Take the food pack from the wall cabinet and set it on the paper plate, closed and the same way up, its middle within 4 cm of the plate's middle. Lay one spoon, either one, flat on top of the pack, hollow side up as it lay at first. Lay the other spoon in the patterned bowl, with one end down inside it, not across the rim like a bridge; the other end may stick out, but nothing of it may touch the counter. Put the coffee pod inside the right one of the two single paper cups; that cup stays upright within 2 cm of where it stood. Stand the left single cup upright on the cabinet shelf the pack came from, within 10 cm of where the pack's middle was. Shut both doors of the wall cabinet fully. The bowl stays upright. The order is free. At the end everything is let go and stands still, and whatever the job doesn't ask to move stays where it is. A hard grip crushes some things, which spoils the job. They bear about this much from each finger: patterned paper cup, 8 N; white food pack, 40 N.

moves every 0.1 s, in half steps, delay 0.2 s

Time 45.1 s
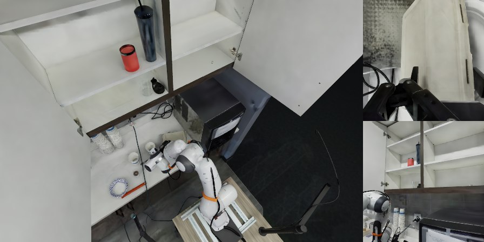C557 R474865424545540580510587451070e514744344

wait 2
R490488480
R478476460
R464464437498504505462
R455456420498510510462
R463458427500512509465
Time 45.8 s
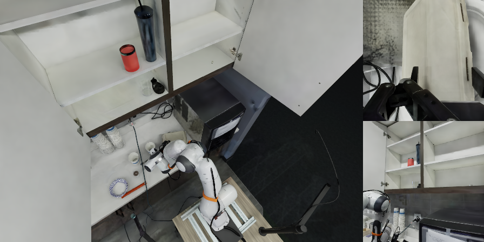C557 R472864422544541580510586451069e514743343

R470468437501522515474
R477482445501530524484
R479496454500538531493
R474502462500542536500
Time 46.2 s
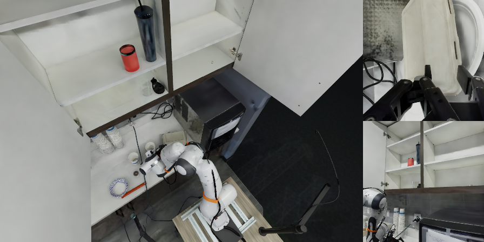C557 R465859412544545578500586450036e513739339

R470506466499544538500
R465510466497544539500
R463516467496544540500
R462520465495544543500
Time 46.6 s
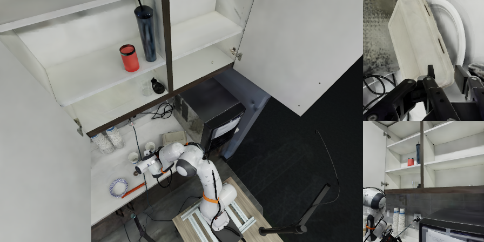C557 R462858407548553570476585453032e512738338

R463522467495544543500
R463522467493542544500
R463522467492544542500
R463520467492544542500
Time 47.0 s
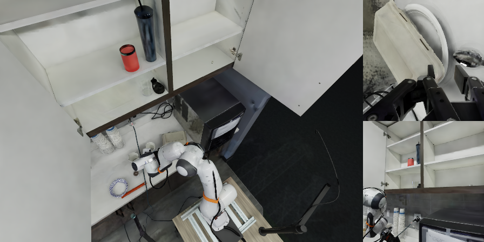C557 R457859402548563561449576460032e513738338

R462516468494544541500
R462514468493544539500
R462512468495546538500
R462510470494546537500
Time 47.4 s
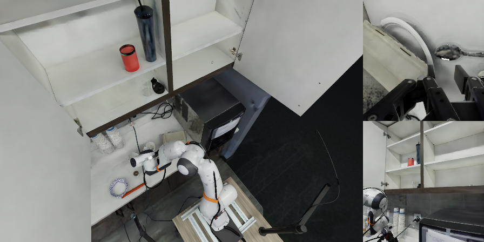C557 R452862398544574551427562471032e514738339

R461510470494546537500
R462508472494546537500
R462508474494548537500
R463506476493548535500
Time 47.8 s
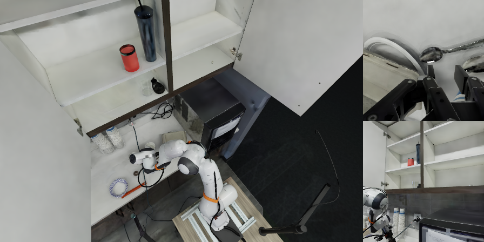C557 R447863395538583542412546488032e515738339

R463504476492548533500
R464504478492548533500
R462502479492550533500
R463502480489550532500
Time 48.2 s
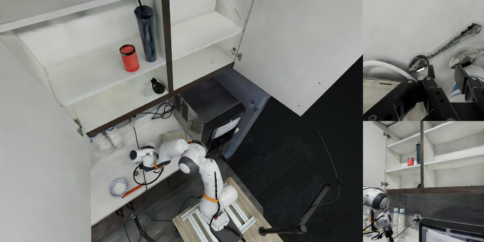C557 R442864392530589533405529509032e517737340

R464500482488550530500
R462500483490550530500
R463500485490550530500
R462500483489552528500
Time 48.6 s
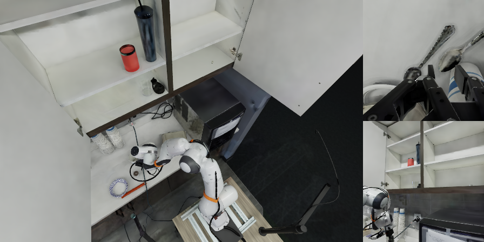C557 R437864391521595525406513531032e518737341

R463500485489552528500
R463500485489552528500
R462504487489550528500
R464506487489550528500
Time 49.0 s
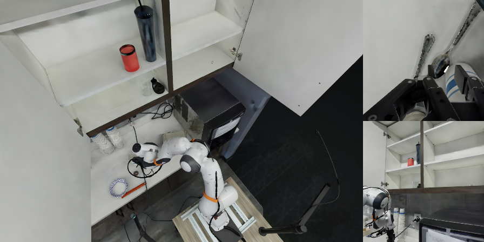C557 R431864390511598519415499553032e519737342

R470526488488546526500
R475540490490540521500
R480548492490534516500
R484544490490524512500
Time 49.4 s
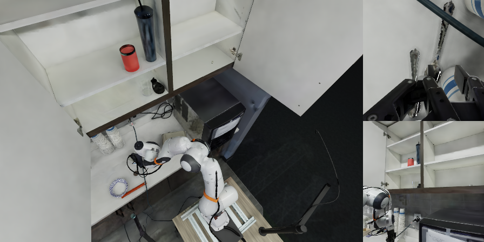C557 R426864390500599515431489571032e520737342

R484544490492516506500
R487540491493510504500
R487538491494506501500
R487536493494504501500
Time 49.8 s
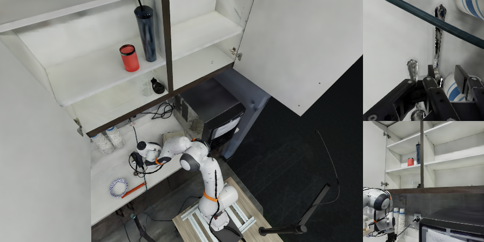C557 R424868390495599514440486578032e519739344

R487536496496504500500
R487536497496504500500
R486534498
R486528498
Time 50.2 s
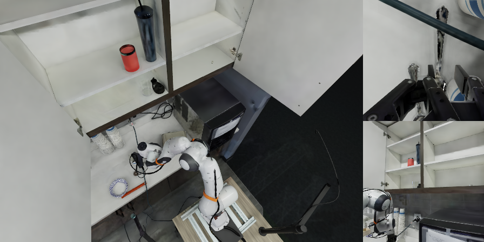C557 R424871390495599513441486579032e518741345

R486524498
R486520498
R487518500
R487518500
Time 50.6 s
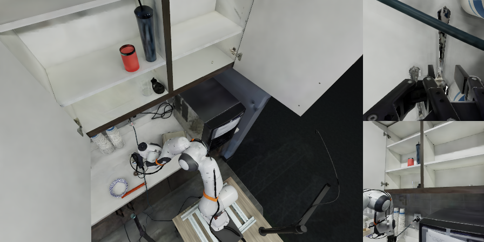C557 R424873390494599513441486580032e518742345

R487518500
R488516499
R492512497
R497506499
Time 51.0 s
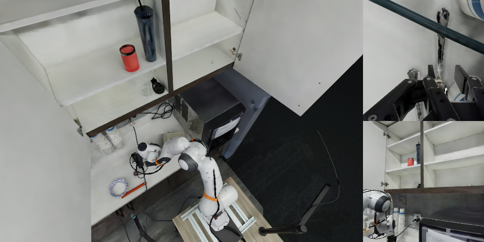C557 R423874390494599513441486580032e517742345

hold
R504496500
R506494499
R505494497
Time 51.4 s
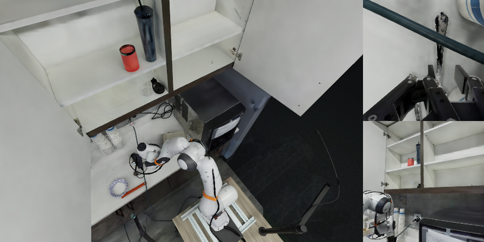C557 R422876390494599512442487580032e516744346

R504496496
R503496496
R504496498
R504496498
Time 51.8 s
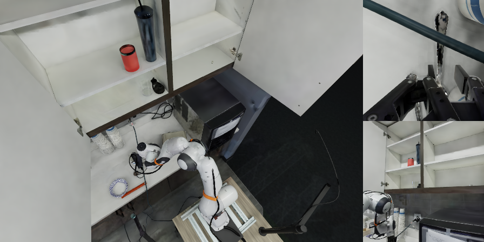C557 R422876390495599511442488581032e516744346

R504496500
R504496500
R504496498
R504496498
R504498498
R504500498
R503500496
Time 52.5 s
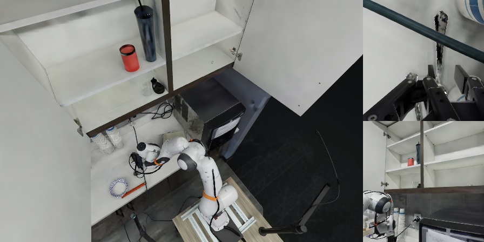C557 R422875390495599512442488581032e516744346

R503502496
hold
hold
hold
hold
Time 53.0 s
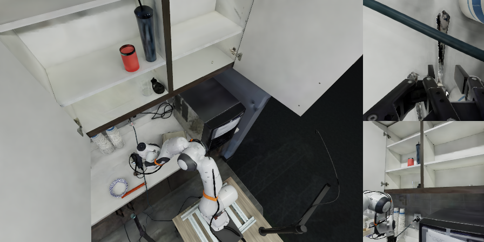C557 R423875389495599512442488581032e516744346

hold
R497516504
R496534502
R496534502
R490542503
R485546505
R481540507
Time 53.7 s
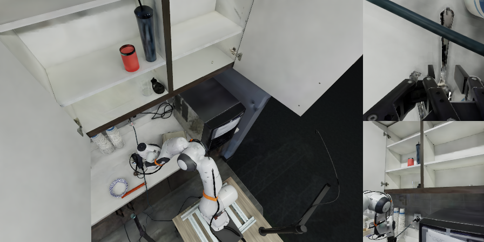C557 R424877389497599511442489580032e516744346

R479534508
R479528511
R477522512
R477518512
